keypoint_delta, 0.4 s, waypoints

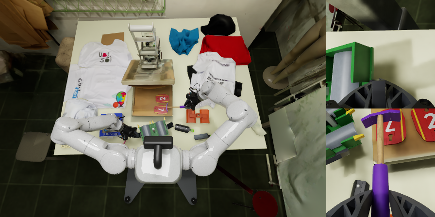R 155 1132 393, -55 82 -17, 7 24 97, 19. L -208 1234 187, 62 73 -28, -78 57 -24, 10. Camera 1343, -1 95 32, 100 1 0

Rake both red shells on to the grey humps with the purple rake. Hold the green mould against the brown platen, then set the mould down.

R499498506502506519499497482 L500500500508494502492506498
